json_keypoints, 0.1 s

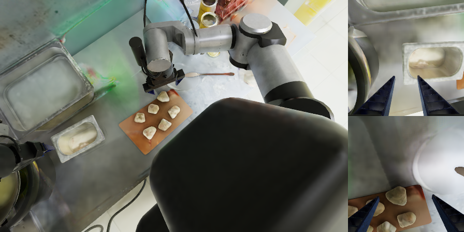R 372 -152 47, 0 0 -100, -32 -95 0, 103. L 438 327 150, 14 -17 -97, -19 -97 14, 45. Camera 138 6 784, 16 -14 -98, -67 -75 0
{"right": {"points": [371.8, -151.7, 167.5, 391.9, -93.9, 47.4, 352.2, -209.9, 47.5]}, "left": {"points": [420.5, 347.9, 267.0, 431.5, 295.7, 154.8, 443.8, 358.5, 145.4]}}

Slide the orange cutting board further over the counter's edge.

{"right": {"points": [373.7, -147.2, 163.1, 394.3, -89.3, 43.0, 353.8, -205.9, 43.2]}, "left": {"points": [420.3, 347.8, 266.9, 431.5, 295.9, 154.6, 443.6, 358.0, 145.4]}}
